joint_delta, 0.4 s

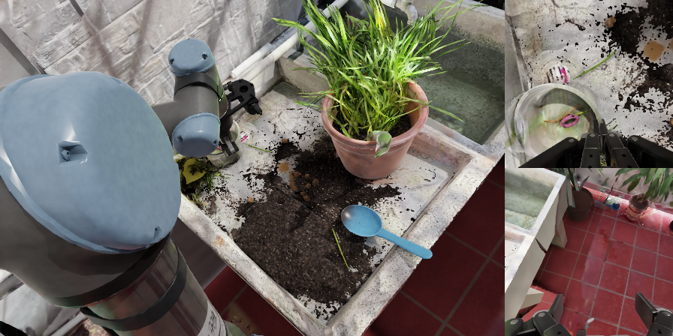R joints -72 -53 -112 -78 81 16, 368 -371 413, 47 -2 -88, -1 -100 2, 88. L joints -61 -100 -122 -40 94 -296, 498 447 71, 9 13 -99, -56 -81 -16, 5. Camera 80 -2 753, 45 42 -79, 44 -87 -22

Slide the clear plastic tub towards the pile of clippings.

L507491511499499507495
